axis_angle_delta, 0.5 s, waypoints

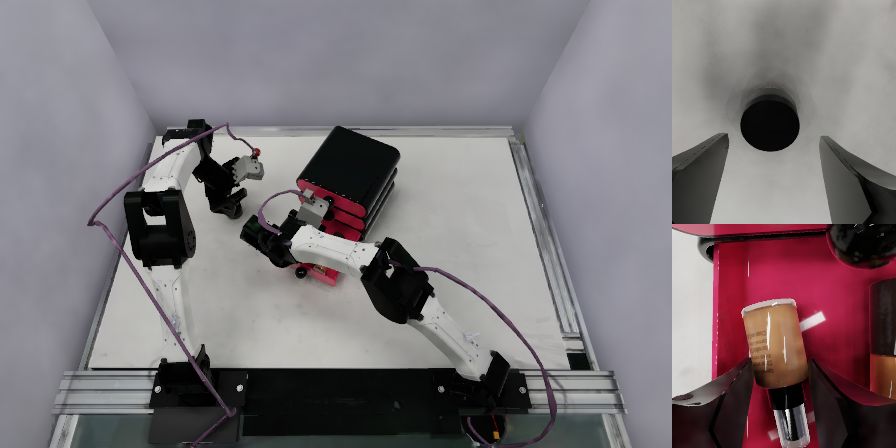R 362 95 37, 72 -26 -64, -46 -88 -16, 38. L 464 292 61, 8 -40 -91, -97 -25 2, 71. Camera -147 7 965, 51 0 -86, 0 -100 0

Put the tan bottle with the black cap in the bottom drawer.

right position: 0.2 0.0 0.6; rotation: -0.06 -1.00 0.05 2.8; gripper: 0.0
left position: 0.0 0.0 0.0; rotation: 0.46 -0.82 0.34 0.6; gripper: 7.1
